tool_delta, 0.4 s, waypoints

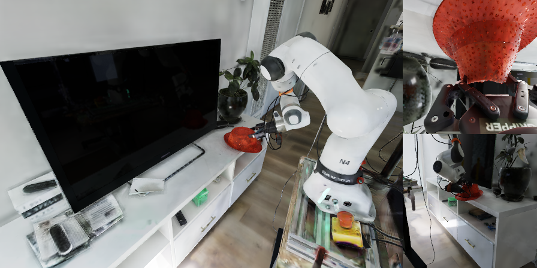R 324 654 1051, -86 46 23, -26 0 -97, 76. Camera 744, 1 54 84, 100 -3 0

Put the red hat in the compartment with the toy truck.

R479501487500501500461
